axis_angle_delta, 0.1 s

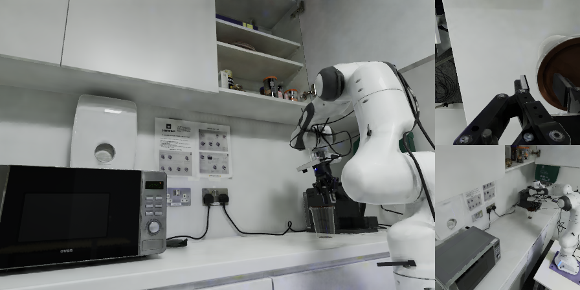R 492 -298 156, -10 1 -99, 99 2 -10, 35. Camera -349 605 119, 88 -40 26, -40 -91 -4

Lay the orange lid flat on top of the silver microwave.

position: 0.3 -0.1 -1.3; rotation: -0.43 -0.90 0.07 0.6; gripper: 3.5
